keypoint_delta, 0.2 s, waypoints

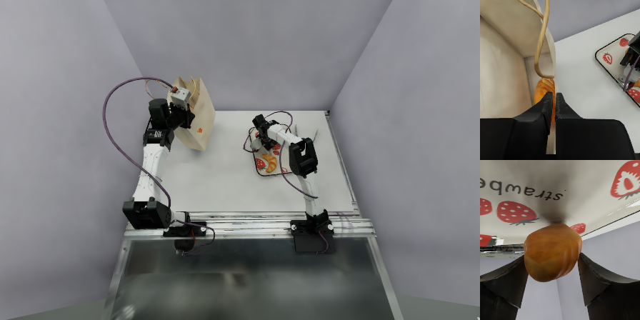R 208 903 690, 29 87 40, -61 -15 78, 63. L -207 613 583, 38 31 87, 91 3 -41, 3. Camera 972, 0 86 50, 100 0 0

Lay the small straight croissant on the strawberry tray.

R498506494487506495492509488 L500500500496500502504501498
